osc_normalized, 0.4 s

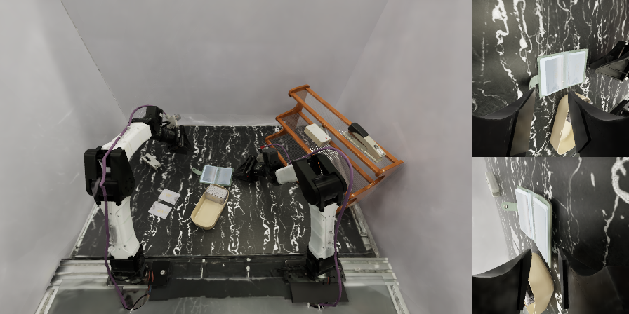R 398 -44 34, 44 74 -50, -8 -53 -85, 34. L 471 182 127, 35 -59 -72, -12 -80 59, 40. Camera -110 -20 812, 62 -2 -79, -1 -100 1

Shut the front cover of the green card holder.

[0.000, 0.000, -0.001, -0.002, 0.006, -0.007, 0.28, 0.000, -0.001, -0.003, 0.000, 0.000, 0.000, 0.13]
